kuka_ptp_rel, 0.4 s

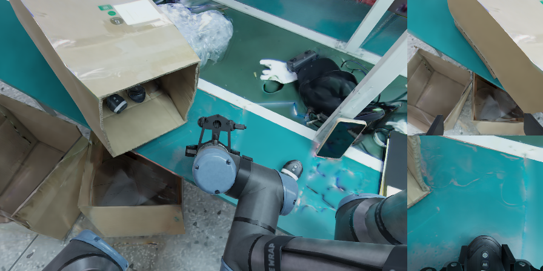R joints -23 -94 -143 -25 59 76, 396 -73 53, 52 -11 -85, -19 -98 0, 42. L joints -44 -54 -110 -85 71 42, 376 378 433, 49 2 -87, 0 -100 -3, 88. Camera 77 9 756, 46 -8 -88, -8 -100 4

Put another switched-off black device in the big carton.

R: PTP_REL {A1 0.07, A2 -4.78, A3 -1.10, A4 5.89, A5 0.00, A6 0.08}
R: GRIP(74.7)
L: GRIP(87.6)
